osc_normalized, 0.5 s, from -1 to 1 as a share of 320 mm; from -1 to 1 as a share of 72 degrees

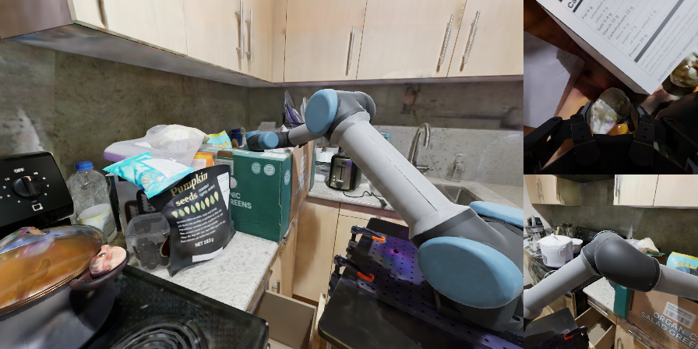R 718 -269 476, -27 -1 -96, 31 95 -10, 52. Camera 220 575 885, 50 -81 -31, -85 -53 1

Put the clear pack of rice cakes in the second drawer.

[0.001, -0.001, -0.001, 0.000, 0.000, 0.000, -0.20]
